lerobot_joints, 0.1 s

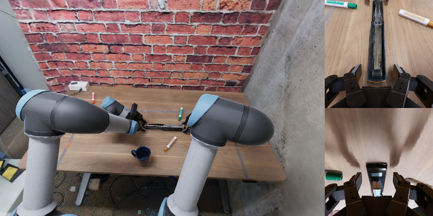R joints -204 -57 102 -116 -54 60, 608 -210 28, 0 64 -76, -100 0 0, 56. L joints -195 -51 105 -158 -133 70, 608 56 28, 0 -71 -71, -100 0 0, 58. Camera -77 -48 904, 70 -1 -72, 2 -100 3
{"right_j1.pos": -203.7, "right_j2.pos": -57.0, "right_j3.pos": 101.7, "right_j4.pos": -116.1, "right_j5.pos": -53.8, "right_j6.pos": 60.2, "right_grip.pos": 66, "left_j1.pos": -194.8, "left_j2.pos": -50.7, "left_j3.pos": 105.2, "left_j4.pos": -158.5, "left_j5.pos": -133.1, "left_j6.pos": 70.1, "left_grip.pos": 68}

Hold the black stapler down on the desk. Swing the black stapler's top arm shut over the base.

{"right_j1.pos": -203.7, "right_j2.pos": -56.9, "right_j3.pos": 101.8, "right_j4.pos": -116.1, "right_j5.pos": -53.8, "right_j6.pos": 60.2, "right_grip.pos": 66, "left_j1.pos": -194.7, "left_j2.pos": -50.8, "left_j3.pos": 105.3, "left_j4.pos": -158.5, "left_j5.pos": -133.1, "left_j6.pos": 70.1, "left_grip.pos": 68}
